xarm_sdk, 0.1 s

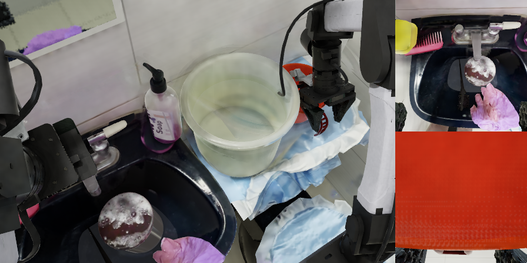R 252 -389 92, -47 7 -88, -14 -99 -1, 60. L 275 175 421, 46 1 -89, -1 -100 -2, 94. Camera 26 97 825, 42 -26 -87, -52 -85 0
right.set_servo_cartesian([252.2, -388.7, 91.9, -179.4, 28.2, -7.8])
right.set_gripper_position(540)
left.set_servo_cartesian([275.3, 174.7, 421.5, -178.9, -27.3, -1.1])
left.set_gripper_position(850)

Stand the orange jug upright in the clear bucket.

right.set_servo_cartesian([253.7, -388.6, 84.2, -179.7, 27.1, -6.0])
right.set_gripper_position(533)
